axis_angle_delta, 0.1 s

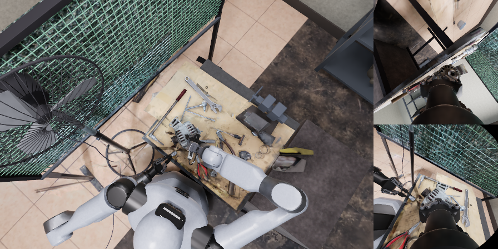R 371 136 143, 22 61 -76, 93 9 35, 0. L 239 159 36, 92 -26 -31, 39 76 52, 17. Camera 167 9 1454, 19 11 -98, 50 -86 0

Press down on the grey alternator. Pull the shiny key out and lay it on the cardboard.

right position: -0.1 -0.2 -0.3; rotation: -0.86 0.51 -0.04 0.6
left position: 0.4 -1.2 -0.1; rotation: -0.43 0.73 0.54 2.9; gripper: 0.0
